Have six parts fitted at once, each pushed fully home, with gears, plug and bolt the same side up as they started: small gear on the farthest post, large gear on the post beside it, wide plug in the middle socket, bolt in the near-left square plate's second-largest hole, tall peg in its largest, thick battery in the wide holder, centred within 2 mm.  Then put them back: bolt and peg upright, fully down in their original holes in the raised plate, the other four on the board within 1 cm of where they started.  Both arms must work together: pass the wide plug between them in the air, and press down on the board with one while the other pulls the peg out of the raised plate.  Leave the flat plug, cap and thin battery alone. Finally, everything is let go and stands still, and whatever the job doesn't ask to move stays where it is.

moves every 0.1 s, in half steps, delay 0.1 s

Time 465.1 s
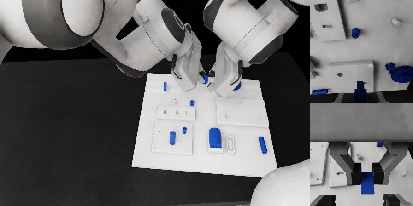C546 R538652419452587510519499598046e568526332 L534650421561578489518500598011e457547338

R495508512
R500502506
R502496500
R502494498
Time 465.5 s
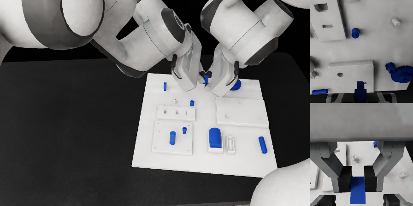C546 R537654421452587510520500598046e569528334 L534650421561578489518500598011e457547338

R502494496
R502494494
R502494494
R502494494
R502494494
R502494494
R502494494
R502494494
R502496494
R503498492
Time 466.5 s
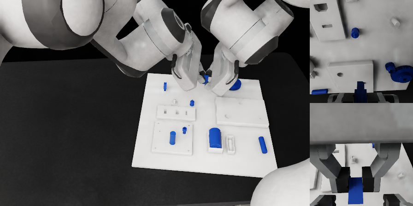C546 R537653421452587510520499598046e569528334 L534650421561578489518500598011e457547338

R501500492
R500502494
hold
hold
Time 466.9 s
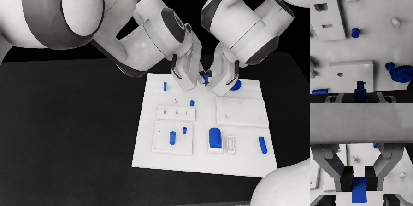C546 R537653420452587510520500598046e568527333 L534650421561578489518500598011e457547338

hold
hold
R502500500500498500460
R502500500500500500460
R502500500500500500470
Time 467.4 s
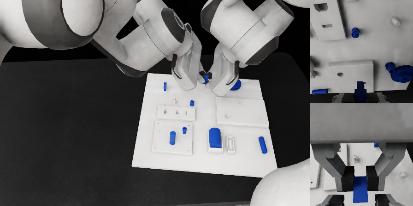C546 R538653420452587510520500598011e568527333 L535650421561578489518500598011e457547338

R500500500500500500489
R500500500500500500489
R500500500500500500489
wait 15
L498502502500500500525
L498502502500500500525
L498502502500500500522
